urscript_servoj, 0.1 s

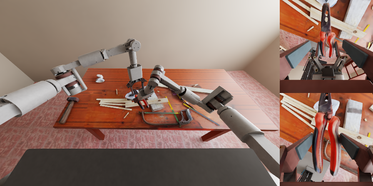R joints 161 -87 -148 -91 50 103 43, 533 -6 184, 36 18 -92, 45 -89 0, 65. L joints -160 -96 163 -64 -77 97 -94, 568 14 245, -20 -10 -97, 45 -89 0, 78. Torso joints 644. Base. Camera 113 -1 768, 64 0 -77, 0 -100 0
servoj([2.8059, -1.5156, -2.5833, -1.5932, 0.8750, 1.8028, 0.7587]) # right
rq_move(42) # right
servoj([-2.7911, -1.6785, 2.8489, -1.1244, -1.3375, 1.6849, -1.6443]) # left
rq_move(0) # left
set_torso([0.644])
set_base([0.000, 0.000, 0.0000])

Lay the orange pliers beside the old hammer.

servoj([2.8178, -1.5205, -2.5738, -1.5938, 0.8796, 1.8185, 0.7605]) # right
rq_move(177) # right
